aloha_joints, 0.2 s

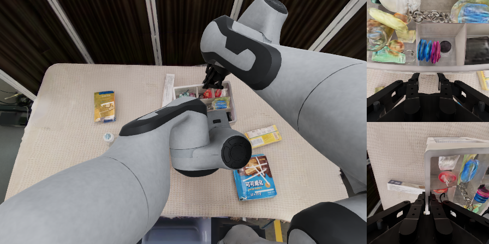R joints 10 6 0 -120 25 125 30, 543 -84 239, -4 35 -94, -98 -18 -2, 5. L joints 51 -4 -98 -143 37 152 -135, 375 -95 157, 41 8 -91, 19 -98 0, 31. Camera 146 -14 849, 37 1 -93, 5 -100 1
[0.890, -0.076, -1.706, -2.504, 0.646, 2.654, -2.361, 0.36, 0.178, 0.103, 0.000, -2.098, 0.435, 2.173, 0.527, 0.06]

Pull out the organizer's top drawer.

[0.883, -0.079, -1.701, -2.515, 0.643, 2.662, -2.361, 0.36, 0.183, 0.102, 0.001, -2.123, 0.430, 2.188, 0.549, 0.00]
